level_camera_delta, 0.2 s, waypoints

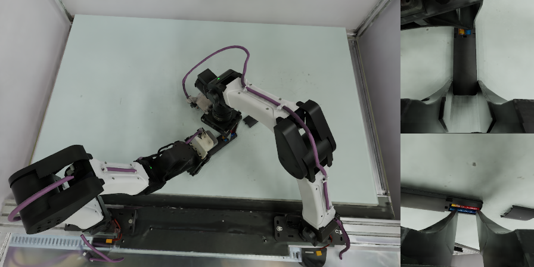R 104 797 314, 4 100 -4, 60 1 80, 30. L 17 801 242, 66 54 52, 62 0 -79, 38. Camera 821, 1 93 36, 100 -1 0

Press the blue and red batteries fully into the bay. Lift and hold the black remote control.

R511476508502523502499 L500500500500500500462
